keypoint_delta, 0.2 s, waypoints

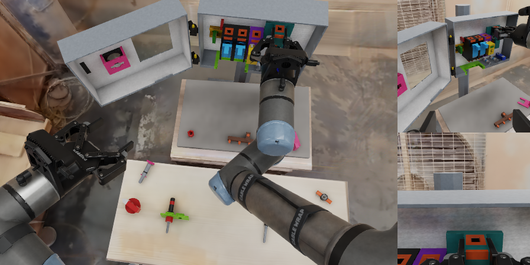R 186 587 487, 15 10 98, 99 0 -15, 27. L -192 555 212, 56 41 72, 79 -1 -61, 87. Camera 1769, -3 94 35, 100 3 0

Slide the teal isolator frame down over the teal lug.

R500508500527500496474500504 L500500500504500497496500503
